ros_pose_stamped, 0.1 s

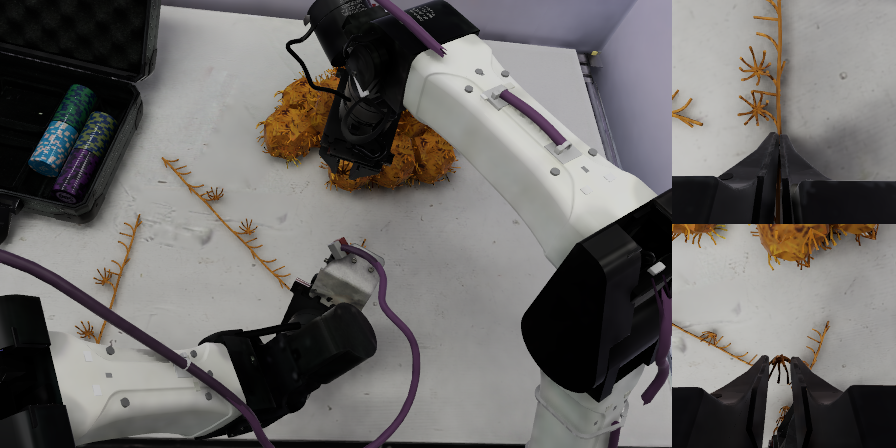R 392 -106 149, 36 -5 -93, -28 -96 -6, 17. L 244 -89 25, 73 -39 -56, -48 -88 -1, 4. Camera 3 1 717, 47 -14 -87, -5 -99 13
right_pose: {position: {x: 0.3923, y: -0.1063, z: 0.1490}, orientation: {x: -0.972, y: 0.145, z: -0.185, w: 0.002}}
right_gripper: {position: 0.0171}
left_pose: {position: {x: 0.2440, y: -0.0892, z: 0.0249}, orientation: {x: 0.856, y: -0.223, z: 0.454, w: 0.111}}
left_gripper: {position: 0.0037}

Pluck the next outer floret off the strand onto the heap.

right_pose: {position: {x: 0.4629, y: -0.1152, z: 0.1930}, orientation: {x: -0.956, y: 0.090, z: -0.280, w: -0.016}}
right_gripper: {position: 0.0023}
left_pose: {position: {x: 0.2441, y: -0.0901, z: 0.0249}, orientation: {x: 0.854, y: -0.222, z: 0.457, w: 0.111}}
left_gripper: {position: 0.0000}
